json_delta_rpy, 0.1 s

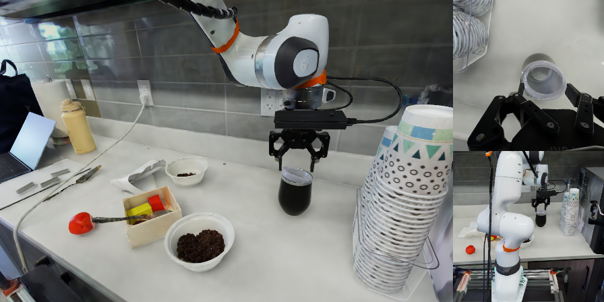R 584 -193 134, 2 0 -100, -35 94 -1, 71. Camera 59 -323 425, 76 50 -41, 53 -85 -4

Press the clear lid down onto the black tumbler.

{"arm": {"rotation": {"roll": 0.1, "pitch": 0.0, "yaw": 0.3}, "grip": 0.78}}
